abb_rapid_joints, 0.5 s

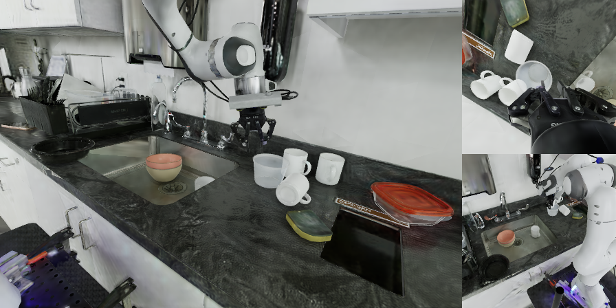R joints -6 19 -7 -110 -8 136 -37, 629 -169 256, 8 -17 -98, -47 86 -18, 36. Camera 14 -457 493, 80 48 -36, 54 -84 8
MoveAbsJ [-5.7,19.4,-7.5,-109.8,-8.1,135.7,-37.5], vmax, fine, tool0;
g_MoveTo 36.3;

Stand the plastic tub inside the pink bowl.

MoveAbsJ [-5.7,22.7,-7.6,-111.2,-8.1,140.6,-36.8], vmax, fine, tool0;
